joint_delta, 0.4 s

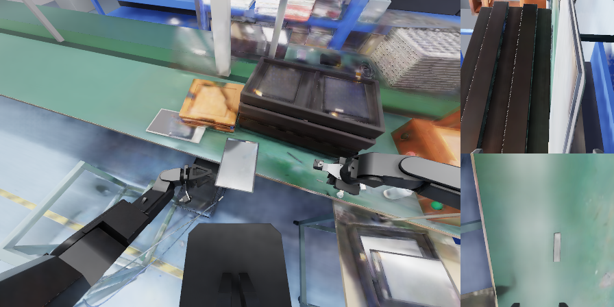R joints -25 68 63 -109 -36 18 58, 396 -331 80, 17 -2 -98, 92 -36 17, 18. L joints 10 -23 -36 51 -55 38 73, 441 111 19, 10 -99 4, -2 -4 -100, 51. Torso joints 40. Base. Camera 217 24 581, 50 1 -87, 0 -100 0

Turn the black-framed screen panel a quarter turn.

R509515497472511483500501 L513493464496496520489501 B500500500
